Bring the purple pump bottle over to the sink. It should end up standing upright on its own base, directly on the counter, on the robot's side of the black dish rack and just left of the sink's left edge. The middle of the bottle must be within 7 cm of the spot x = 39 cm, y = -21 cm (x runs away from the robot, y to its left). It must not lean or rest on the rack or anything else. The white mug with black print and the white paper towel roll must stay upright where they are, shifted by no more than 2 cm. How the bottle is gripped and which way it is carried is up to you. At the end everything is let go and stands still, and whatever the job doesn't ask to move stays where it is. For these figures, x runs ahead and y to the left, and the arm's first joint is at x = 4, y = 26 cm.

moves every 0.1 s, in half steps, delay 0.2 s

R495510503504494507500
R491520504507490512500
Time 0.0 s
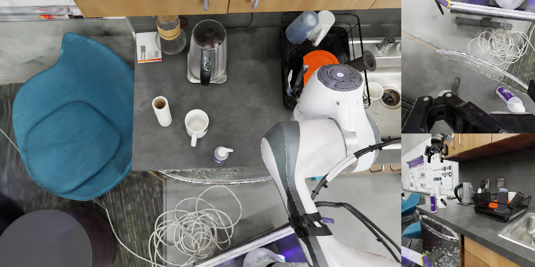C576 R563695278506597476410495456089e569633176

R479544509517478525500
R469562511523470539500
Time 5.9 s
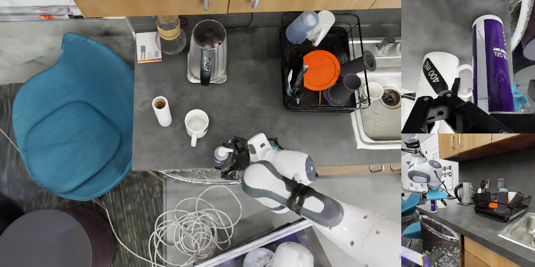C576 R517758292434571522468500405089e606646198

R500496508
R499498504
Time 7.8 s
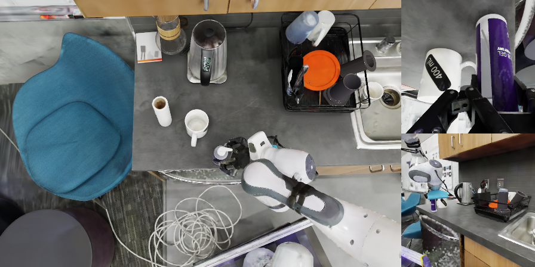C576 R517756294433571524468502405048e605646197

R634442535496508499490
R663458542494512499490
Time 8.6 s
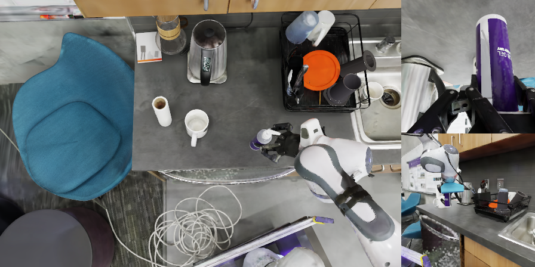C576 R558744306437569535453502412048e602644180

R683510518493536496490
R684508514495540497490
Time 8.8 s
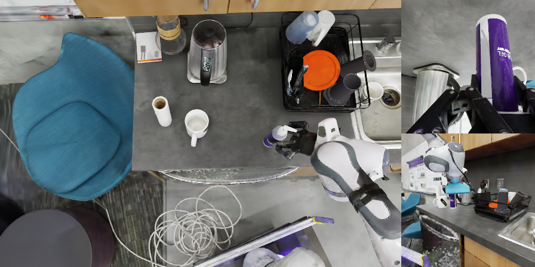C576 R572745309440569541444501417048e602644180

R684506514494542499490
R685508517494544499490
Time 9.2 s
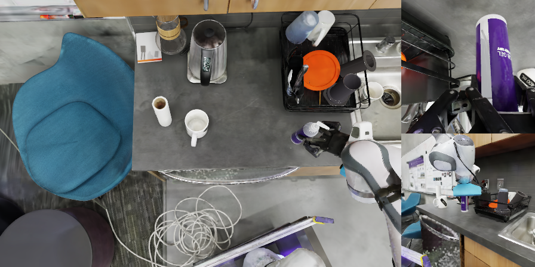C576 R598745312450570552429501430048e602645179

R657528532494536499490e535518542
R629536536496528499490
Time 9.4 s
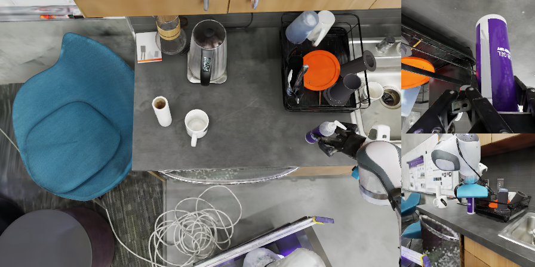C576 R612746312457570557421501439048e603645180

R611540536496520499490
R585540531498514500490
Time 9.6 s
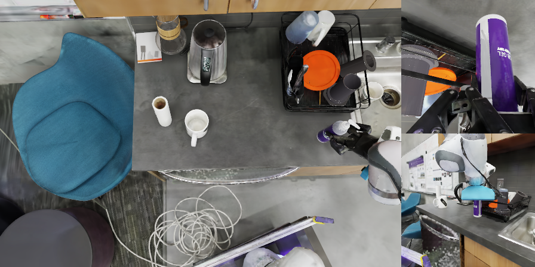C576 R623749314461570560416500445048e606647183

R569538529498510500490
R550532523500506500490
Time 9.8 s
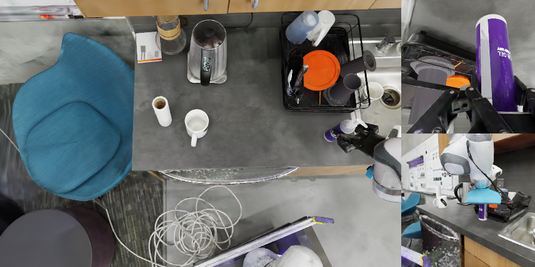C576 R629752316464571560414500448048e608648186

R538530520
R529522515
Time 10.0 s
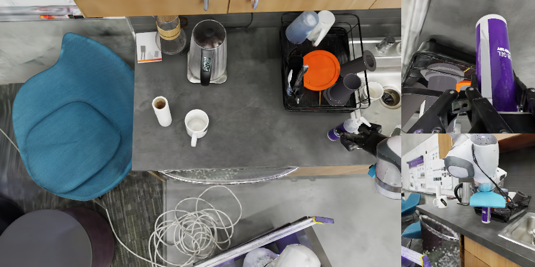C576 R632755317465571561413500450048e611650188

R524518512
R520512509
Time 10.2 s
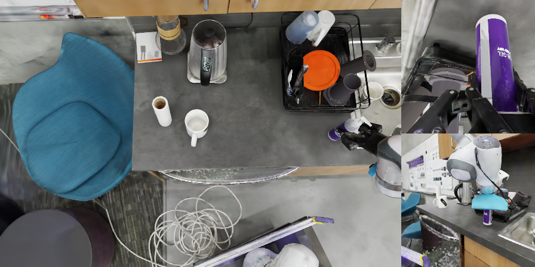C576 R633757318464571561413499450048e612651189

R520506509
R518504509
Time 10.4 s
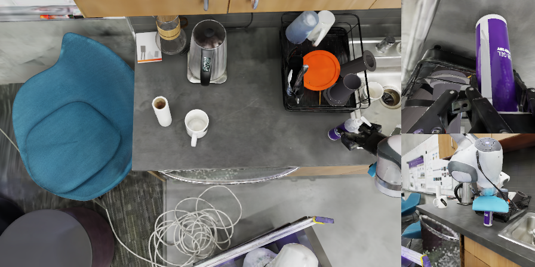C576 R634758318464571561413499450048e613652189

R518502509
R519502507
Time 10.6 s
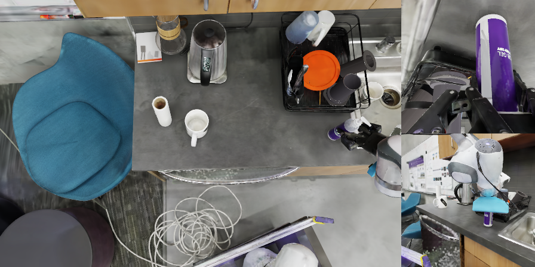C576 R634758318464571561413499450048e614652189

R519502507
R515502506
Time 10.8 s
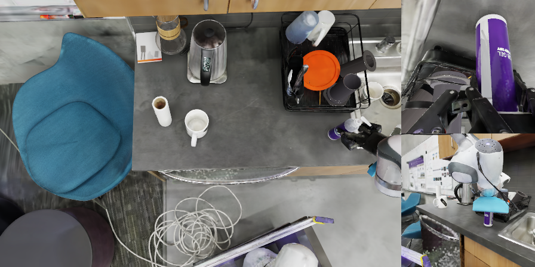C576 R634758319464571561413499450048e614652189

R509502504
R503500503
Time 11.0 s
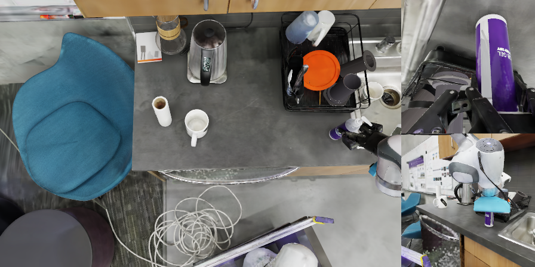C576 R636758319465571561413500450048e614653189

hold
hold
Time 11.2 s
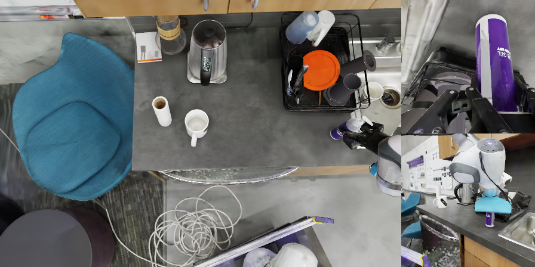C576 R636758319465571561413500451048e615653189

hold
hold
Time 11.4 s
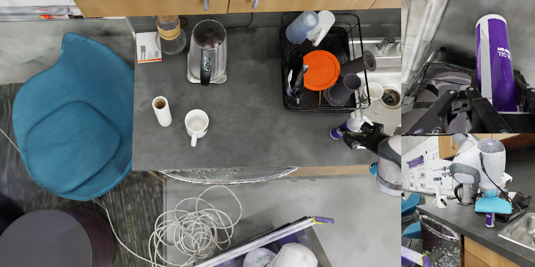C576 R636758319465571562413500451048e615654189

R500500498498502500540
R500498498498502500540
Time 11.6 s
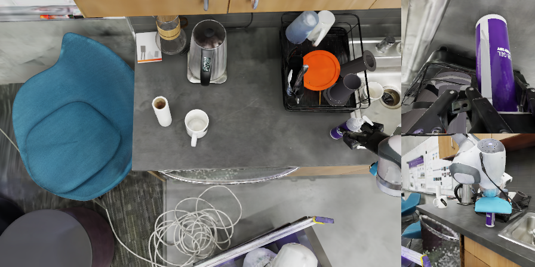C576 R636758319465571561413500451048e615654189

R500498498498500500540
R499500496500500500533
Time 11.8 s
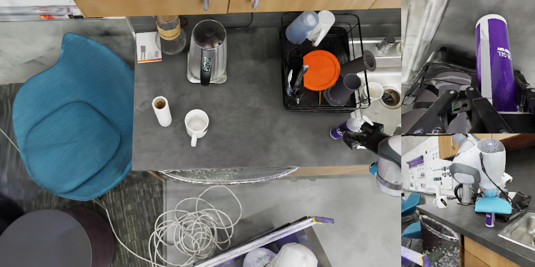C576 R636758320465571562413500451056e615654189

R497500495498500500523
R496500493498500500514
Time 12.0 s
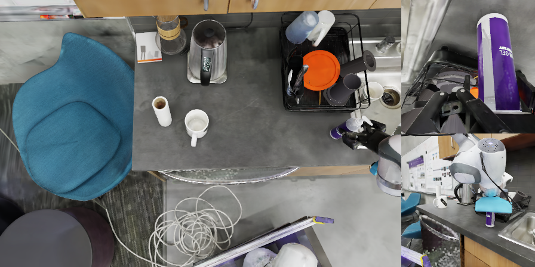C576 R637758320466571562413500451074e615654189

R502496484498500500505
R506490475
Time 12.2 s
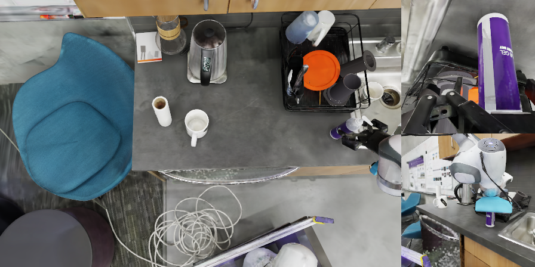C576 R637758320466571562413500451089e615654189

R521470449
R531452425
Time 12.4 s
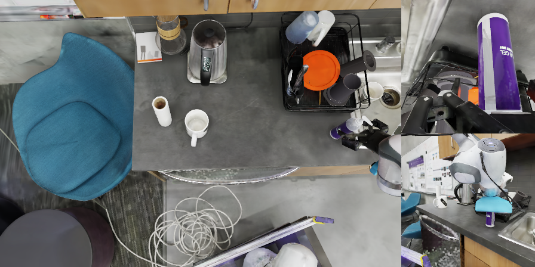C576 R637758320466571562413500452088e615653189

R535438408
R535434399
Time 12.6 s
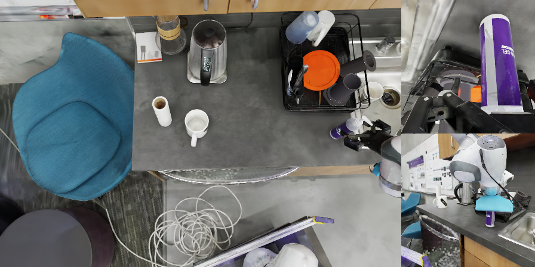C576 R640754317467571563412501453088e613652186

R524444411
R514456427498494500500
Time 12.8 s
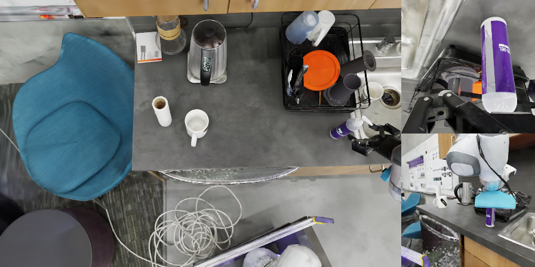C576 R644749311467570563411500453088e610650182

R497476452498494500500e469484474
R487492470498492501500
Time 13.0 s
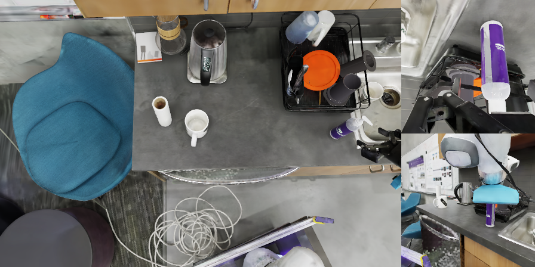C576 R647744306468571563411501454088e607648178

R482502481498492501500
R481506485498492501500
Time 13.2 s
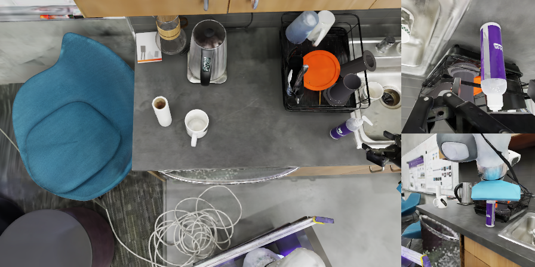C576 R648742304468571563411501454088e605647177

R483504486498494501500
R485504486
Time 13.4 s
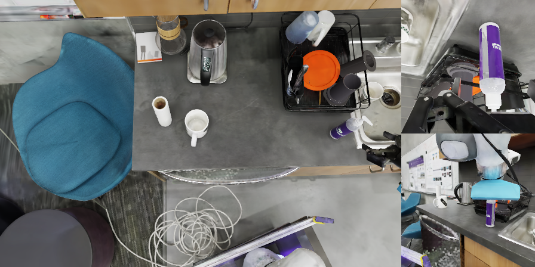C576 R648743304468571563412501453088e605647177

R489504487
R495502488
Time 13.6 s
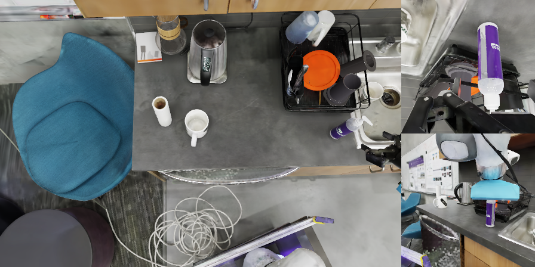C576 R646743303466571562412500452088e605647177

R498502491
hold
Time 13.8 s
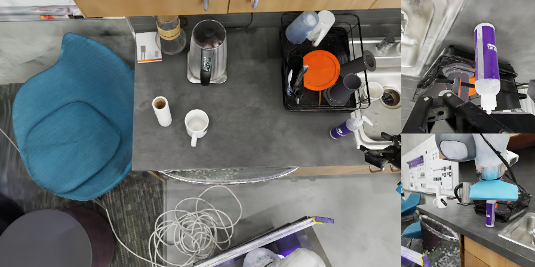C576 R646743302466571561413499452088e604647177

hold
hold
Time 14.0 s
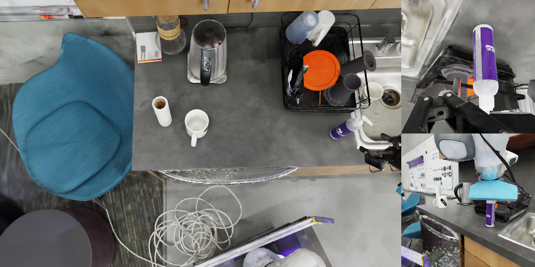C576 R646743302466571561413499451088e604646176

hold
hold
